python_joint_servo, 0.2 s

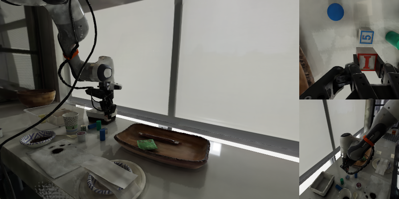R joints 11 28 4 -112 -3 143 25, 608 166 109, 4 3 -100, 16 99 3, 30. Camera 1 -468 407, 85 49 -21, 50 -86 3
arm.servo_j([0.197, 0.486, 0.065, -1.957, -0.047, 2.501, 0.444])
arm.gripper.move(0.030)

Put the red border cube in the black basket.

arm.servo_j([0.244, 0.536, 0.064, -1.820, -0.088, 2.439, 0.436])
arm.gripper.move(0.000)
